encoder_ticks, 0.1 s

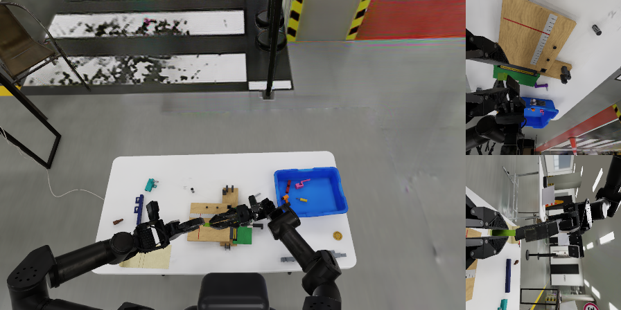R joints -36 -20 50 -63 -34 -15 73, 384 85 169, -24 97 -6, 97 24 -6, 11. L joints 57 102 29 -129 149 7 7, 376 137 195, 39 -66 -65, 20 -63 75, 39. Camera 55 -30 1339, 49 2 -87, 1 -100 -2
1639,1821,2618,1336,1660,1881,2874,11,2698,3214,2376,575,3740,2122,2132,39

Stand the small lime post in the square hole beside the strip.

1639,1821,2618,1336,1660,1881,2874,0,2715,3241,2381,579,3747,2100,2118,38
